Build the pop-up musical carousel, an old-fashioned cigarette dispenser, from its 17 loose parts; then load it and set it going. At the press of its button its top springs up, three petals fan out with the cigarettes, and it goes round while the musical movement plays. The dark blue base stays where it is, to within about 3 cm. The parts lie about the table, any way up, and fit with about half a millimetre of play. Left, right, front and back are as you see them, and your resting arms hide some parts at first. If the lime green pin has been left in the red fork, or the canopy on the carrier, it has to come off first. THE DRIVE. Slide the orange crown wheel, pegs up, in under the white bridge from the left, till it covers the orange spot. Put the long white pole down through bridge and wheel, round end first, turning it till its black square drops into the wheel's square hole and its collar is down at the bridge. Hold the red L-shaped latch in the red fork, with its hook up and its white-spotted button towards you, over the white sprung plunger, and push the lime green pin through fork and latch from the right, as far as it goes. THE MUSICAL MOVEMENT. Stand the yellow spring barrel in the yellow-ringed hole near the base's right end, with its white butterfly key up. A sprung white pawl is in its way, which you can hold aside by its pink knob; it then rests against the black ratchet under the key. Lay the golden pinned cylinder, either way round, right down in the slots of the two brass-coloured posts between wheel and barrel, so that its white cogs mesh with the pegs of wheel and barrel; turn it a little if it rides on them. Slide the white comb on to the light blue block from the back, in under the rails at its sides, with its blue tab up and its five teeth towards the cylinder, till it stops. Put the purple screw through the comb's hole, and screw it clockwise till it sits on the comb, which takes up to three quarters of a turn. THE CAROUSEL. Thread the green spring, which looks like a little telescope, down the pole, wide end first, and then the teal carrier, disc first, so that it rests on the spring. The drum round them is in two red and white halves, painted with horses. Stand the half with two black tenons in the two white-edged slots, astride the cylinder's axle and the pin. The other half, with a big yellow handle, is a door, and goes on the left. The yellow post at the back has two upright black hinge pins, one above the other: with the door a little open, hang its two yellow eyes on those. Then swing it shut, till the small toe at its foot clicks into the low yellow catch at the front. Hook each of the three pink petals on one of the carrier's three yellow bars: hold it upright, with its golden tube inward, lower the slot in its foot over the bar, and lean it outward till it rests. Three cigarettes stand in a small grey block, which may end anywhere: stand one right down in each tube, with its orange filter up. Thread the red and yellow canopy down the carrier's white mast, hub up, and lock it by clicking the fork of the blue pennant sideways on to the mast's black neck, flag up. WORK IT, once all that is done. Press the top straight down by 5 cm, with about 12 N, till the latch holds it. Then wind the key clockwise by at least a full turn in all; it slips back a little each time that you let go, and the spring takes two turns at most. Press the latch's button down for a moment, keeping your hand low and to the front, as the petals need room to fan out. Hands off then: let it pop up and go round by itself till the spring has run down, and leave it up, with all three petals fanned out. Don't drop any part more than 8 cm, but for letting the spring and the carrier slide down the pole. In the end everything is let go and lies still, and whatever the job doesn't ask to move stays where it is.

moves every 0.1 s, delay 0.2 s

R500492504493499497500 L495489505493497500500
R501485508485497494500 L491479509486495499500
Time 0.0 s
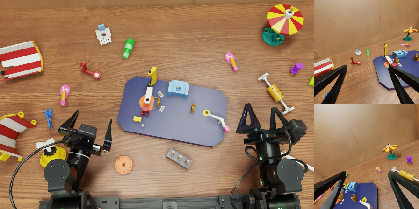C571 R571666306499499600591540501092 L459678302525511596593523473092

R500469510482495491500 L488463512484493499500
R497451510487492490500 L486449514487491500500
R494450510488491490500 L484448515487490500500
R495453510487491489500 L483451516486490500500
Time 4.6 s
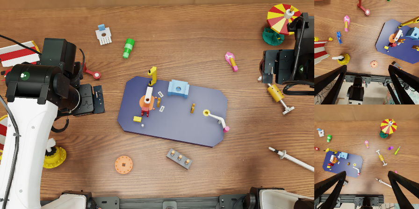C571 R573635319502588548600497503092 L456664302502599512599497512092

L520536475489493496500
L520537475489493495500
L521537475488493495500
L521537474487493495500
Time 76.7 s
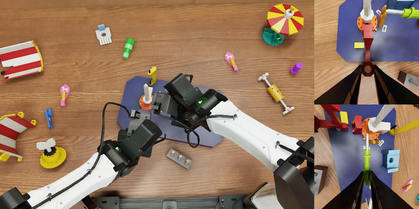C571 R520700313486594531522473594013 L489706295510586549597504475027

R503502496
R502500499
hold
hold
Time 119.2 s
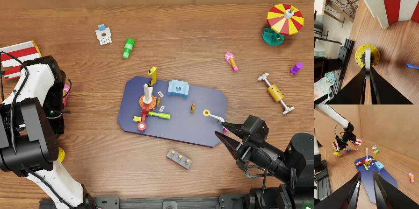C571 R540658289428530563565497576026 L422695290475575439472555579008

L526477500504521489493
L527481496503522488493
L527484492502522487493
L528486488500522487493
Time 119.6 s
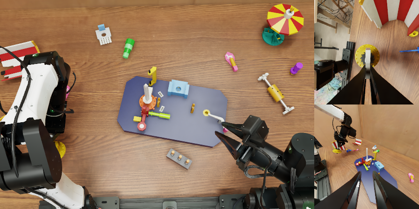C571 R540658289428530563565497576026 L428686291469582452493548587008

L527488486498522487493
L527490485498523487493
L525492484498523488493
L524493484498523488493
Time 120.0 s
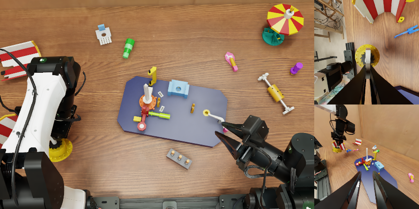C571 R540658289428530563565497576026 L435680289467587465519543588008

L524493486498523489493
L524494487498524489493
L523494490499524489493
L523494491499524490493
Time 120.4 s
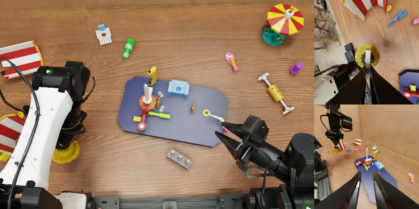C571 R540658289428530563565497576026 L442675286468592477544536582008

L523494494499524490493
L524494496498524491493
L525492499499524491493
L526489503500525491492
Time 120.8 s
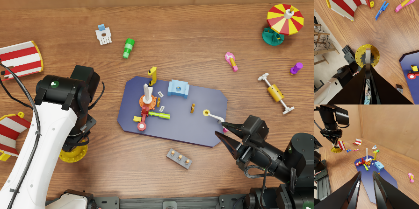C571 R540658289428530563565497576026 L448672285471595488566529569008

L528485507502525491492
L529483509503525491492
L531482510503525491492
L532481511502525491492
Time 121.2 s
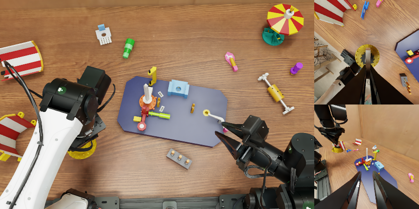C571 R540658289428530563565497576026 L455668287475597498583523550008

L535480513502525492492
L537481515502525493492
L540483517501524493492
L541484517501524494492
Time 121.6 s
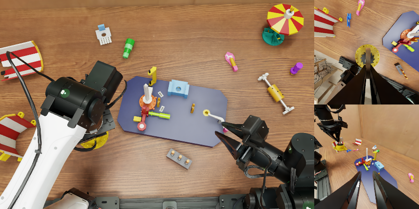C571 R540658289428530563565497576026 L465660291483598511595514529008

L532489512499518495492
L533490512499517495492
L536488515500518495492
L536490513500517495492
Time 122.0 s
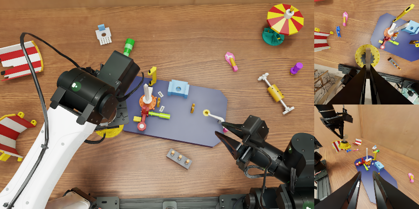C571 R540658289428530563565497576026 L474655296490598517599509510008

L538491512500518496492
L541491513500519496492
L539492512500517496492
L540495510499518497492
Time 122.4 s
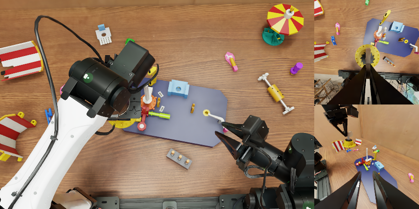C571 R540658289428530563565497576026 L484650301496597522600506492008

L544495510499519497492
L541497508499518497492
L542501506498519497492
L545503506498520498492
